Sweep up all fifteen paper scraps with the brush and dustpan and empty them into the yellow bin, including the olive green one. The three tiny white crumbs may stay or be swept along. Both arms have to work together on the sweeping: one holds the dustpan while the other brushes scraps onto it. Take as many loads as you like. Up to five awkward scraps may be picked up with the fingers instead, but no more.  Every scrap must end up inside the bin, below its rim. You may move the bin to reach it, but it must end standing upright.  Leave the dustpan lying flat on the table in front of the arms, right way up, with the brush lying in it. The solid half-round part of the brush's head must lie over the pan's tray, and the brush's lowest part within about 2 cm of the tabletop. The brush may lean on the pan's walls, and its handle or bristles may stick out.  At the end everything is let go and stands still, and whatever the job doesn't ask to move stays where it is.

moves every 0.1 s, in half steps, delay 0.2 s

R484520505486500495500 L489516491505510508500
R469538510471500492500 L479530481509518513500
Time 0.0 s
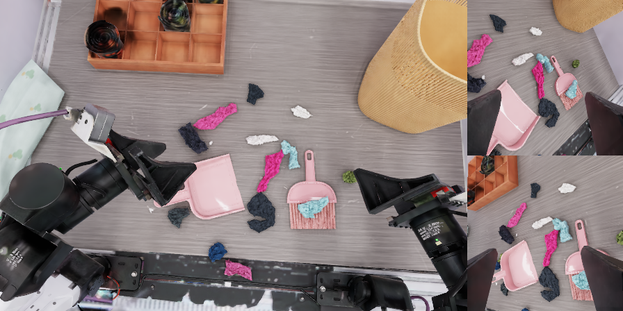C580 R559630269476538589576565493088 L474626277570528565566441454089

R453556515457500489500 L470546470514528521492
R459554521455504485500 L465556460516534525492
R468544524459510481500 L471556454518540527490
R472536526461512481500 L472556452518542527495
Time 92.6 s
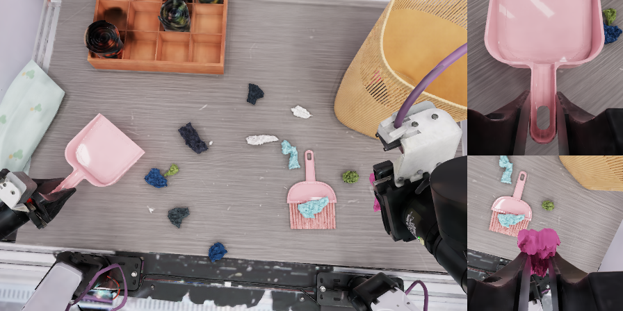C580 R555607264496579561594482528017 L410662267557546568577500436025

R552444576532540524500
R531456564527528518500
R529460572525524516500
R530466580523524516500
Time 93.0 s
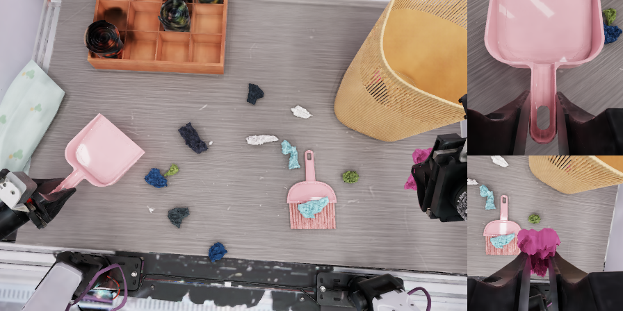C580 R566600270506571570599488504017 L410662267557546568577500436025

R536466584523524516500
R541468595523524516500
R537472600521518515500
R542472609523516512500
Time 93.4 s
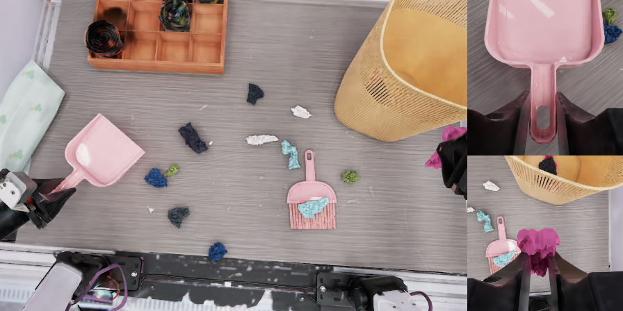C580 R573597277511567573599493491017 L410662267557546568577500436025

R529478590519510511500
R525484592517504507500
R523484599516500505500
R532486614516500505500
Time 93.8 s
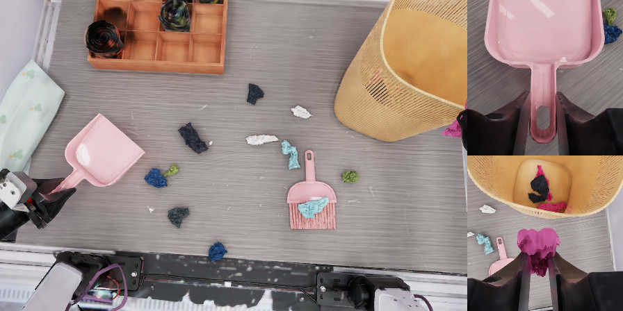C580 R579596287515565574598497483017 L410662267557546568577500436025

R529492596512500503500
R527498596510498501500
R525498590512494499500
R527494592514494497500
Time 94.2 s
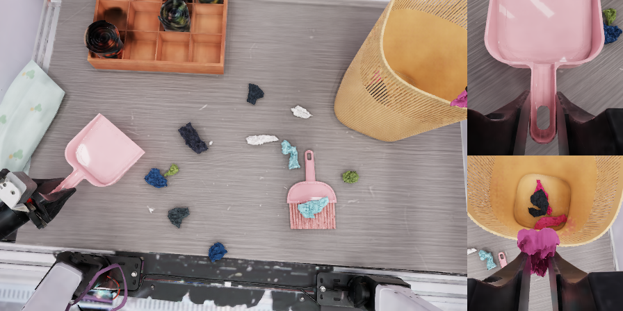C580 R583597298515565575598500480017 L410662267557546568577500436025

R528500584512496497500
R524502577512496497500
R519502567512496497500
R516500559512496497500
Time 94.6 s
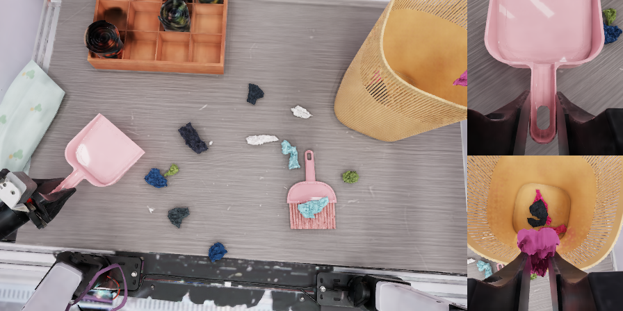C580 R586599306514564575598500481017 L410662267557546568577500436025

R514500555512496497500
R514500553512496497500
R514500551512496497500
R514502551510496497500
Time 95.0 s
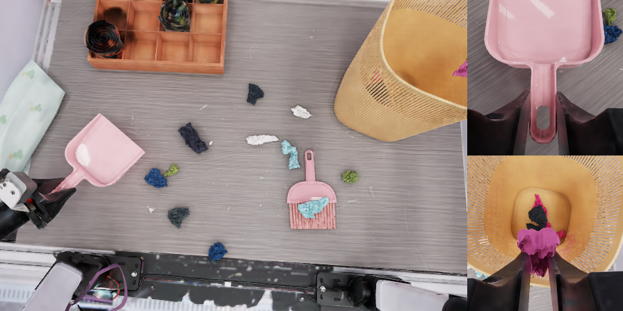C580 R588600310514564576598500482017 L410662267557546568577500436025

R514504551510496497500
R511504547508498497500
R511500541510498497540
R509494535510498497540
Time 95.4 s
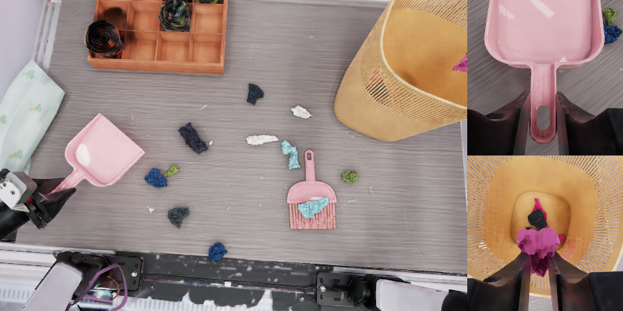C580 R589601313514564576598500482017 L410662267557546568577500436025

R508492533512498497540
R508492531510498499512
R508492531510498497508
R506496530508498499500
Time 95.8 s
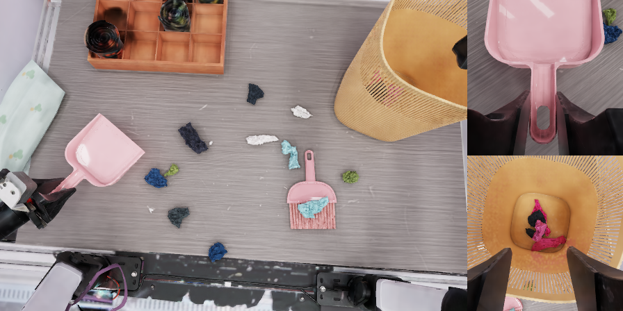C580 R589601314514563576598500482064 L410662267557546568577500436025

R504496524506498500500
R501496514
R500492504
R500492500
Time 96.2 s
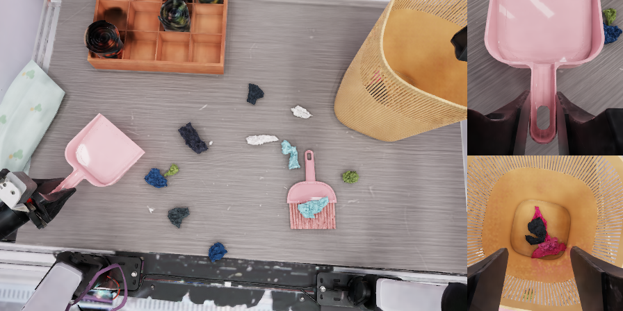C580 R590602317513561578598500483065 L410662267557546568577500436025

R500496496
R500498496
R500500496
R500502496
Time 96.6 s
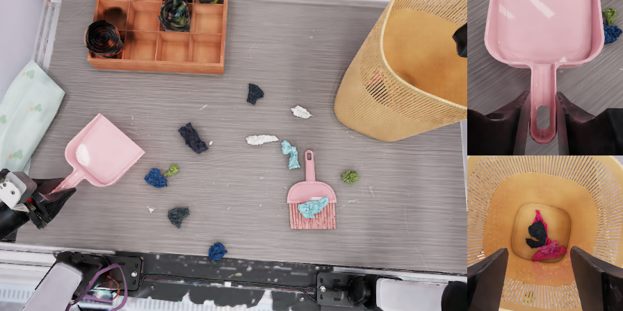C580 R590601318513560579599501483065 L410662267557546568577500436025

R500502496
R500502496
R500502496
R500502496
R500502496
R500502496
R500502496
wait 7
R486500471
R472500446
R460498425
R452490419
R448494422
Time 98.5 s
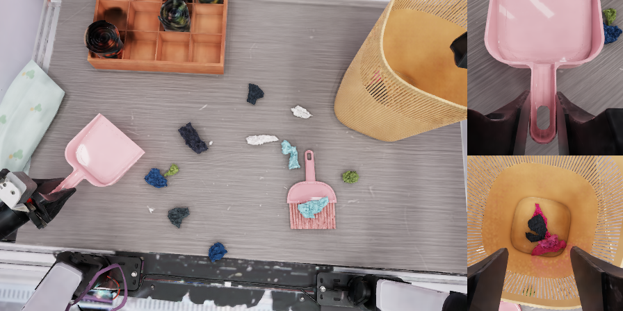C580 R588601311513562578599500483065 L410662267557546568577500436025

R453508427
R455526433490504501500
R455540437484504501500
R454550439480504501500
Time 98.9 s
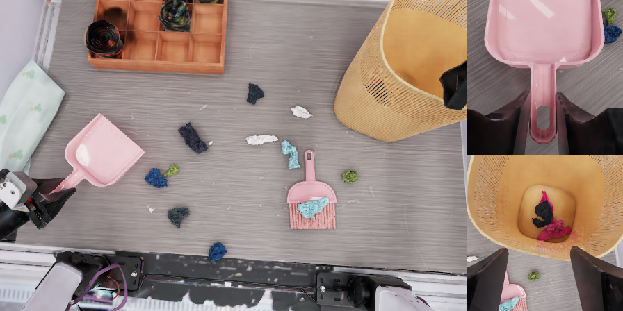C580 R580598297511559580599500486065 L410662267557546568577500436025

R454566443474506502500
R454574445470506502500
R456576451468506500500
R459586455464506501496
